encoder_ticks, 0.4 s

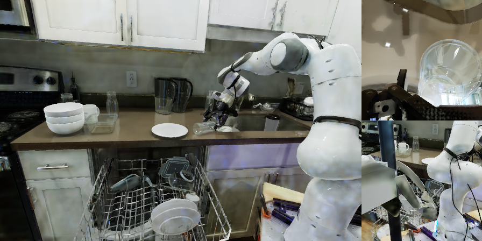R joints -55 28 3 -96 35 103 -128, 478 -381 31, 30 56 -77, -88 48 0, 85. Camera 224 551 390, 40 -86 -33, -90 -44 6
1423,2367,2084,951,2451,3220,596,85

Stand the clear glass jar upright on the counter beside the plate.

1540,2249,2061,824,2282,3399,744,85
